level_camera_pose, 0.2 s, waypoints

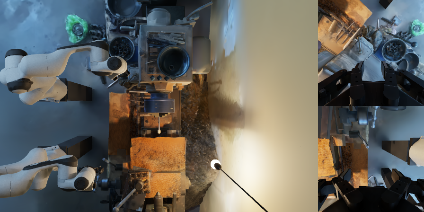R -370 1672 -392, -5 100 1, -100 -5 2, 85. L -173 1646 233, 4 100 8, -65 -3 76, 36. Camera 1981, 3 100 0, 100 -3 0
R407918152495600501400495502085 L457912308504600508435497576036

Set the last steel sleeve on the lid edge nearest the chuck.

L455918315506599510434497575036
